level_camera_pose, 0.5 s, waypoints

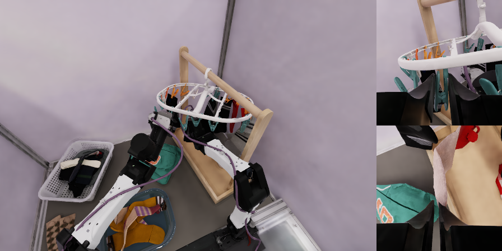R -9 706 580, -27 54 80, 96 26 14, 4. L -73 448 477, 32 -32 89, 94 20 -27, 17. Camera 916, 0 73 68, 100 0 0
R498676395473554580596526514004 L482612369532468589594520473017

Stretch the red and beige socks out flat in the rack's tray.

R502677393467556576588489546000 L482612369532468589594520473012
